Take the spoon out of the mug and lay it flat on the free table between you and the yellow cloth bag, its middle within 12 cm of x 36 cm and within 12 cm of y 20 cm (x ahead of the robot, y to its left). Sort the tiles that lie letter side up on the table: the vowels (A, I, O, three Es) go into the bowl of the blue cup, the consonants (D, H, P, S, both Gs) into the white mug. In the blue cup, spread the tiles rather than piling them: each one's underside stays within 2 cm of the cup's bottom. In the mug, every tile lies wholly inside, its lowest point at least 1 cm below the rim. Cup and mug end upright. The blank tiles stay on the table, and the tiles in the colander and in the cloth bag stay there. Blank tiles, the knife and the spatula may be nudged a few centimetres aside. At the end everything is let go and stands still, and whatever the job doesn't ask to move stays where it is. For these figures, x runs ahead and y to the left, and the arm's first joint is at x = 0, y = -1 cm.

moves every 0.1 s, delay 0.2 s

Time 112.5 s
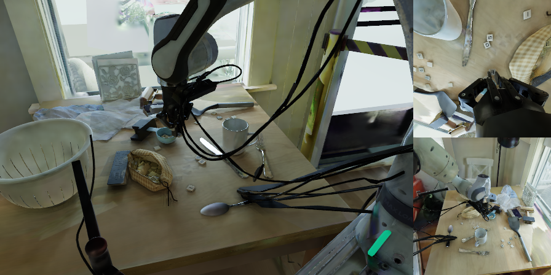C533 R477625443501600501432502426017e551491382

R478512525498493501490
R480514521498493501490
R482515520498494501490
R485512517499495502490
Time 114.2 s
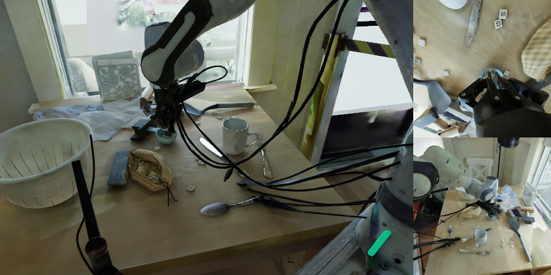C533 R470633453503600500440502420017e546503389

R495508506500498503490
R495508505500498503490
R493508507
R491508509
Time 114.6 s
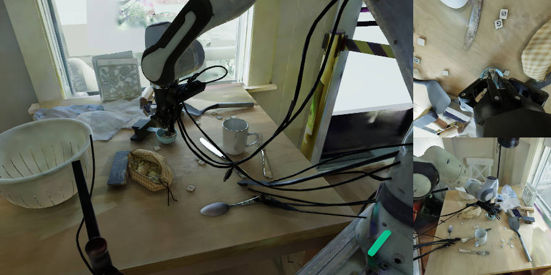C533 R470633453502600500440501420017e546503390

R491507509500499502514
R491507509500499502512
R493498508500500502512
R495486508
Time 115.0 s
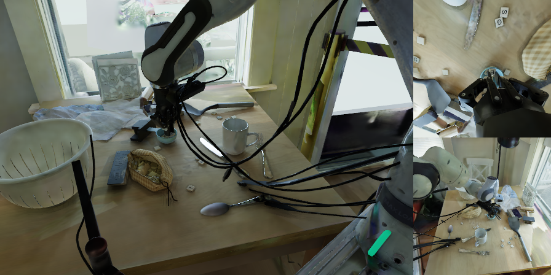C533 R469633454502600500440501420021e546503390

R504478516500504502500
R514473524500508502500
R526475530499511501508
R533479533499513501508
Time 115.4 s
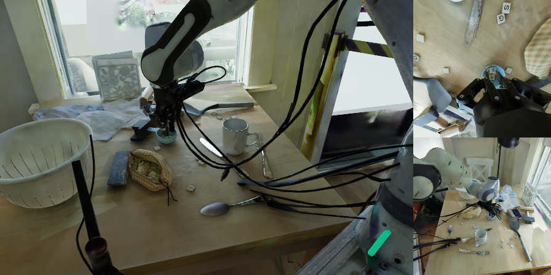C533 R469633456501600501439501421029e546504391

R535483532499514501506
R535488530498515501500
R535491528498515501500
R535492527498515501500
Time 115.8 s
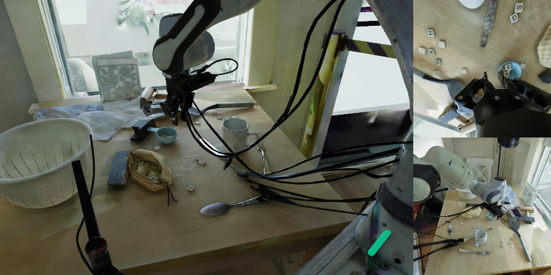C533 R478629468501600502431502428037e550503394

R535493528498515501500
R534494529498515501500
R533496529498514502500
R532498530498514502500
